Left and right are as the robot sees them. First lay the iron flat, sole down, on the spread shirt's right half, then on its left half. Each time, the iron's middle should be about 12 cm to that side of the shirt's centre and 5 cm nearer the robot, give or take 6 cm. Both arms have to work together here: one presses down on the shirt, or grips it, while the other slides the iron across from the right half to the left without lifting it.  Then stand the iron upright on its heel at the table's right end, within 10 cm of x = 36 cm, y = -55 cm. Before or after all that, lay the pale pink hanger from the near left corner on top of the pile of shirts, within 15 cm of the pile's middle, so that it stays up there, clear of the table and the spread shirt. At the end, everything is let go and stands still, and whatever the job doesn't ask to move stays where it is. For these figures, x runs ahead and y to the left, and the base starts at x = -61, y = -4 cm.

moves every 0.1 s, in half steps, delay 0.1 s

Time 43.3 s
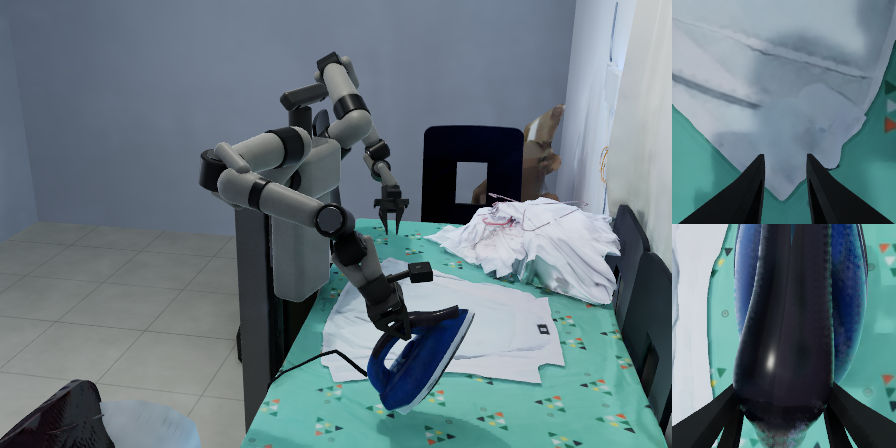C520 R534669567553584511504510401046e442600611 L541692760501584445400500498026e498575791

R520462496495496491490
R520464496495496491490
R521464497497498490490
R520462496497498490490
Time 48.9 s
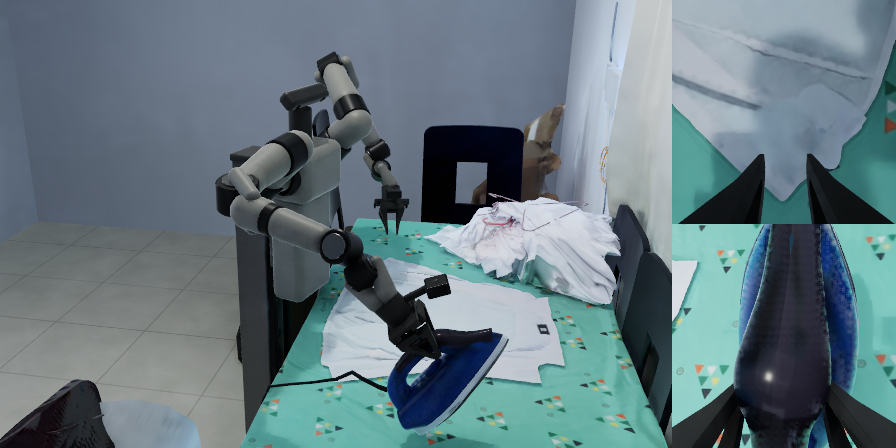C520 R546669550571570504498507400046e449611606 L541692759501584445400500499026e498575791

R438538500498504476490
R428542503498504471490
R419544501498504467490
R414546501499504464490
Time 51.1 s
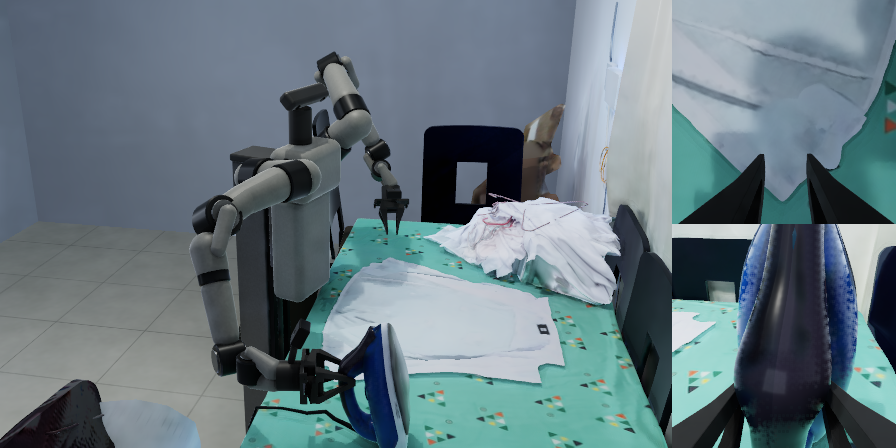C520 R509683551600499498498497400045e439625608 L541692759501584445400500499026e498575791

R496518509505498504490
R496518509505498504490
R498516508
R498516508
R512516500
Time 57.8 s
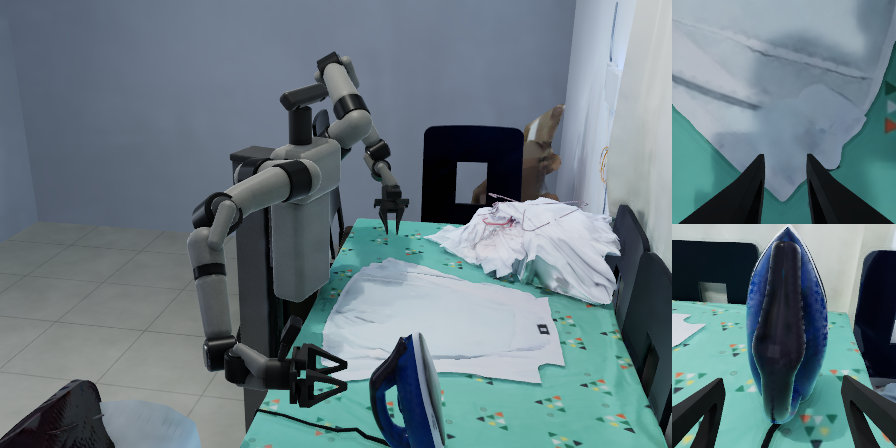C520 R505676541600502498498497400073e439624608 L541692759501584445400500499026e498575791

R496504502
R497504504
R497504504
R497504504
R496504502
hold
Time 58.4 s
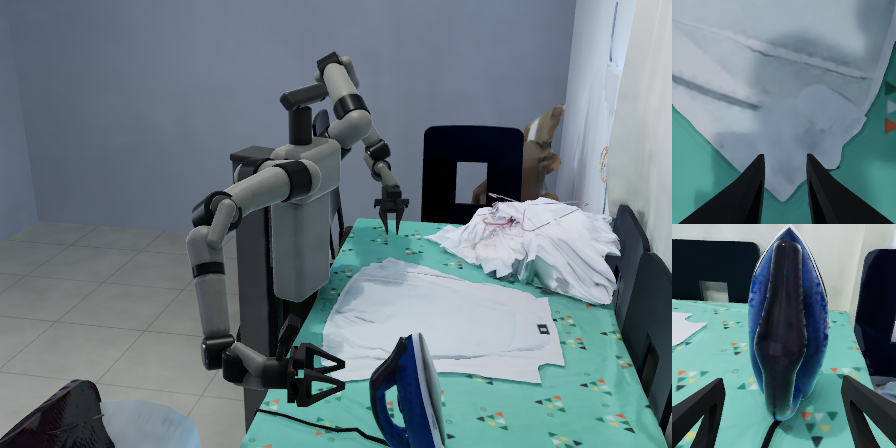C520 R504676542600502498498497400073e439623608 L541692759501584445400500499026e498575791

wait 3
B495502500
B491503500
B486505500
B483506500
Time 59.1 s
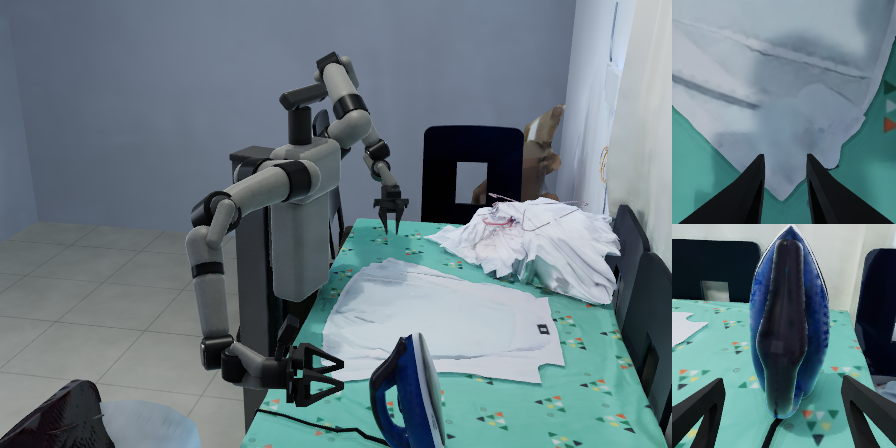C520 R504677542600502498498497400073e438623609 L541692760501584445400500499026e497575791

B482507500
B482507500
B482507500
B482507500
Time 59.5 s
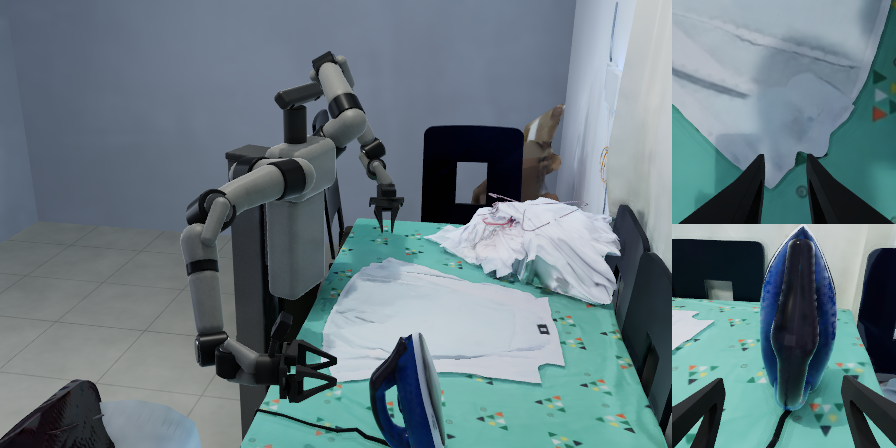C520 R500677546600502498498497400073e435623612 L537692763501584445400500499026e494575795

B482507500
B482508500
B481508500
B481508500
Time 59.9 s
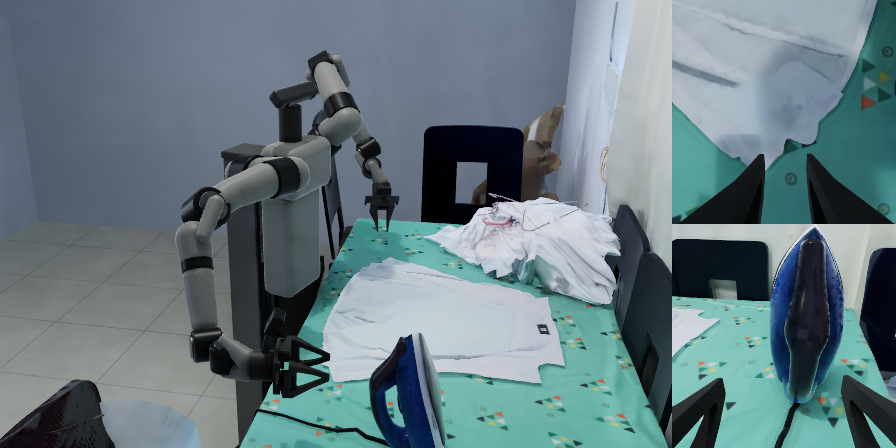C520 R497677549600502498498497400073e432623616 L534692767501584445400500499026e491575798

B481507500
B482507500
B482507500
B482507500
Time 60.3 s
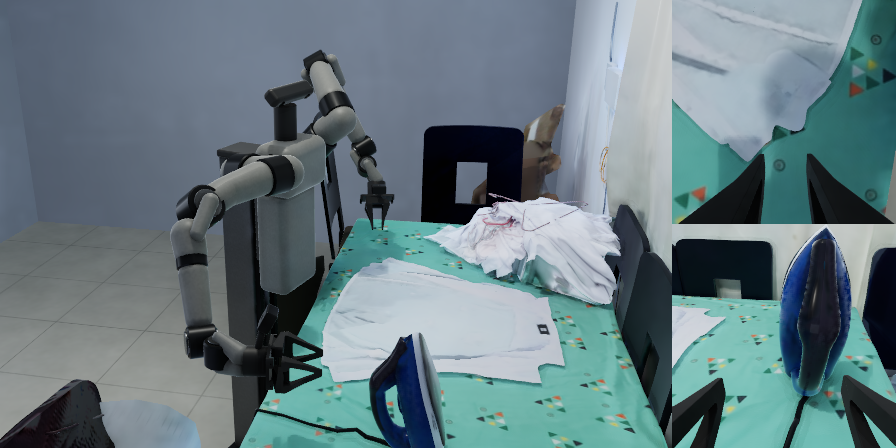C520 R494677553600502498498497400073e428623619 L531692771501584445400500499026e487575802

B482507500
B482507500
B482507500
B482507500
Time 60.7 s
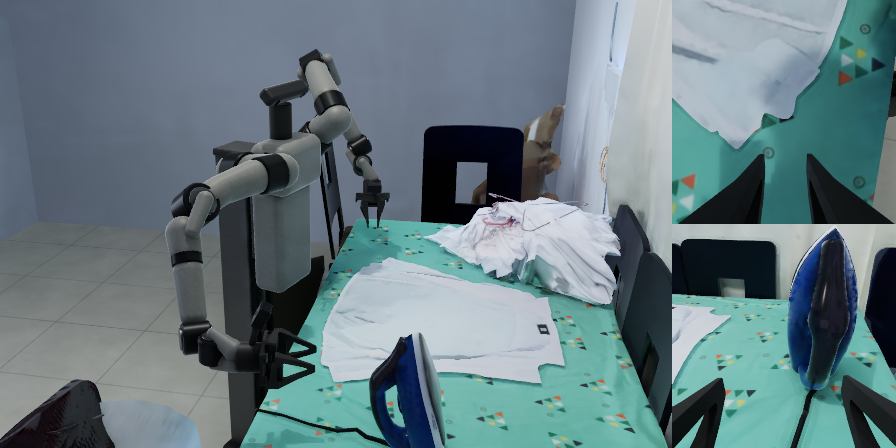C520 R490677557600502498498497400073e425623623 L527692774501584445400500499026e484575806

B482507500
B482508500
B482508500
B481508500
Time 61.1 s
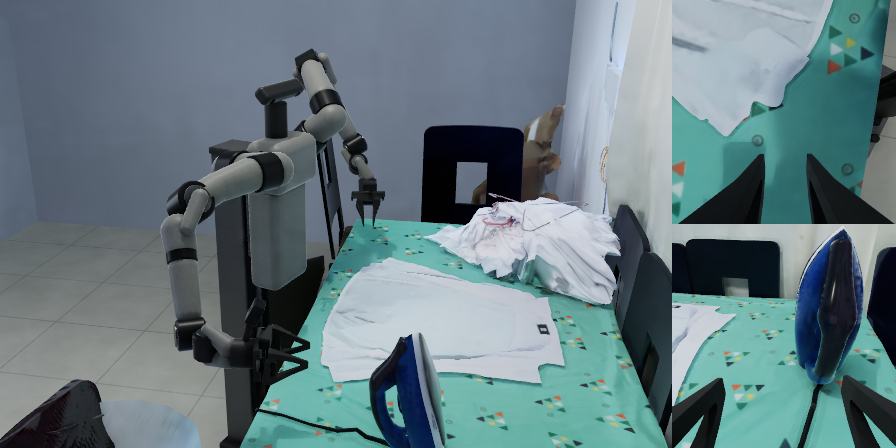C520 R487677560600502498498497400073e422623627 L524692778501584445400500499026e481575809

B481507500
B481507500
B482507500
B482507500
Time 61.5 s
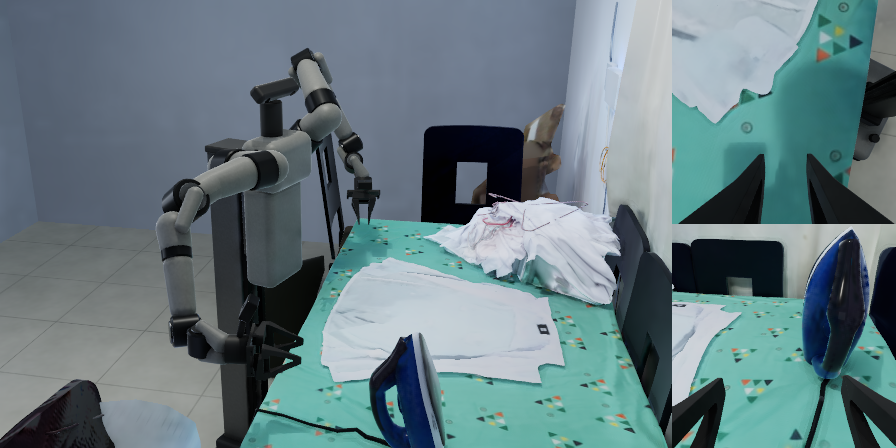C520 R484677564600502498498497400073e419623630 L521692782501584445400500499026e477575813

B482507500
B482507500
B482507500
B482507500
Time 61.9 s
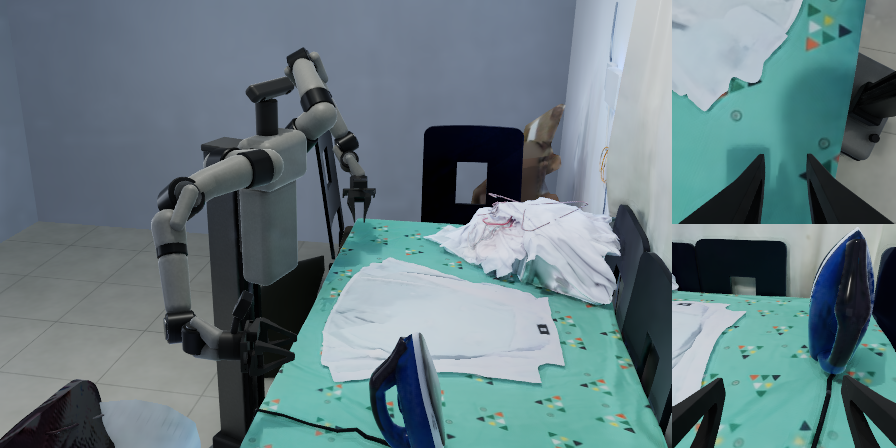C520 R480677568600502498498497400073e415623634 L517692785501584445400500499026e474575817

B482508500
B482508500
B482508500
B481507500
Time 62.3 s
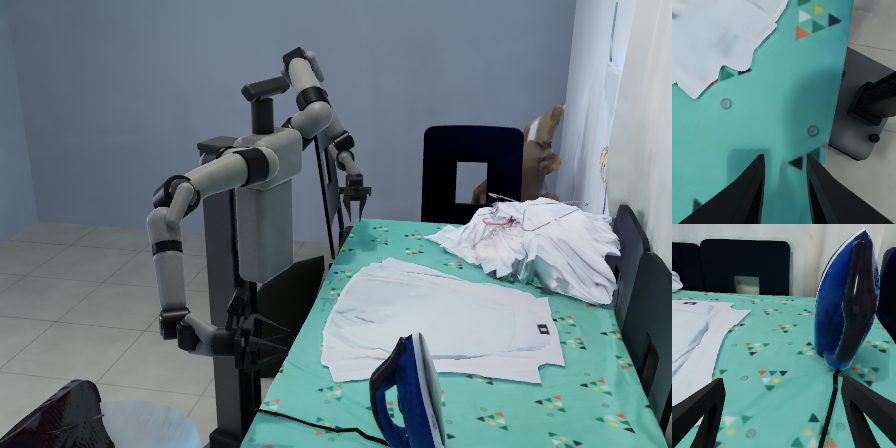C520 R477677571600502498498497400073e412623638 L514692789501584445400500499026e471575820

B481507500
B481507500
B482507500
B482507500
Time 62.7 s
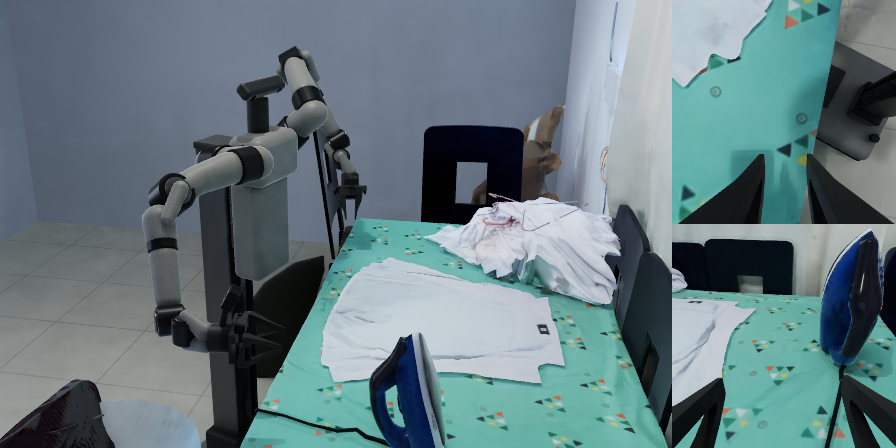C520 R474677575600502498498497400073e409623641 L511692793501584445400500499026e467575824

B482507500
B482507500
B482507500
B482507500
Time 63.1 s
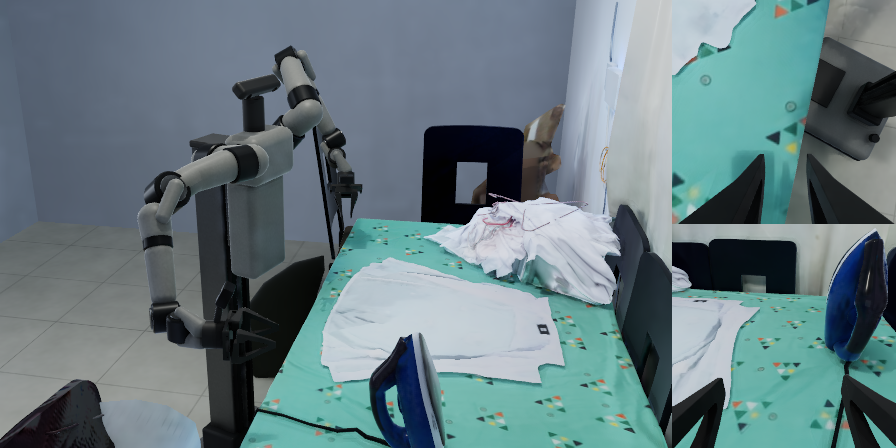C520 R470677579600502498498497400073e405623645 L507692796501584445400500499026e464575828

B482508500
B482508500
B482508500
B486506500
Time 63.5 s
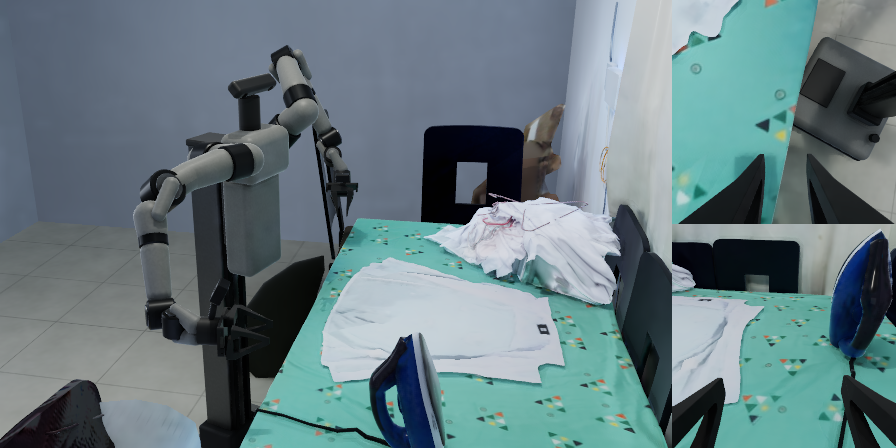C520 R467677582600502498498497400073e402623649 L504692800501584445400500499026e461575831

B491504500
B495502500
hold
hold
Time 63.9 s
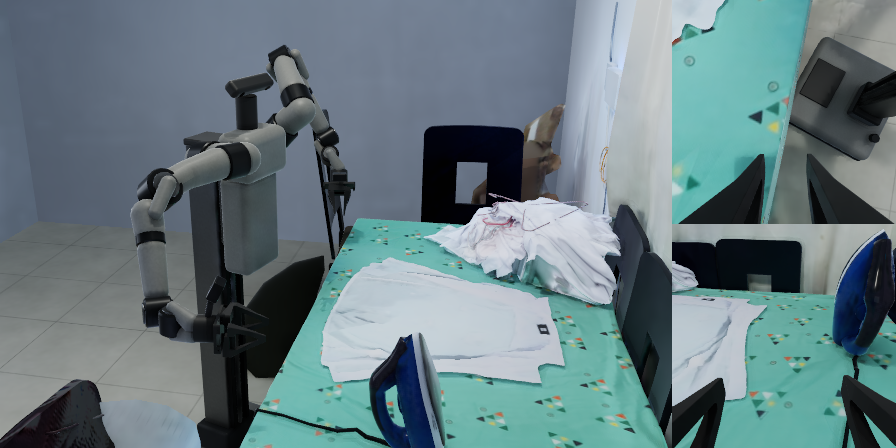C520 R465677585600502498498497400073e400623651 L502692802501584445400500499026e459575834

hold
hold
hold
hold
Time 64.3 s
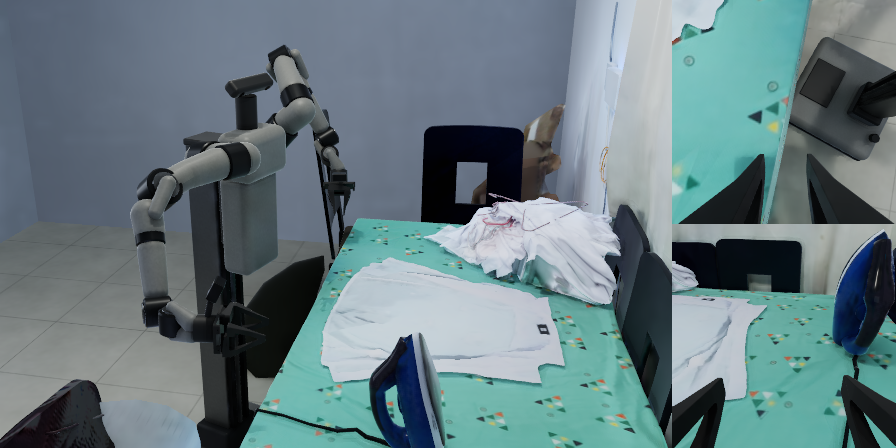C520 R465677585600502498498497400073e400623651 L502692802501584445400500499026e459575834

hold
hold
hold
hold
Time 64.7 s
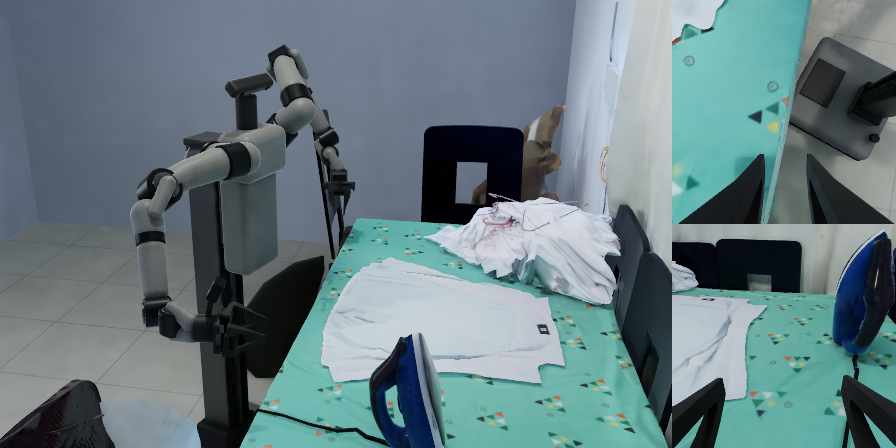C520 R465677585600502498498497400073e400623651 L502692802501584445400500499026e459575834

hold
hold
hold
hold
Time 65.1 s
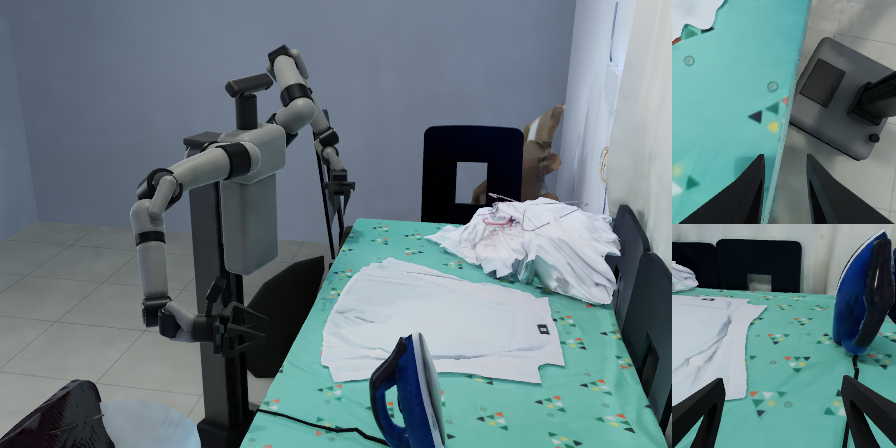C520 R465677585600502498498497400073e400623651 L502692802501584445400500499026e459575834

done
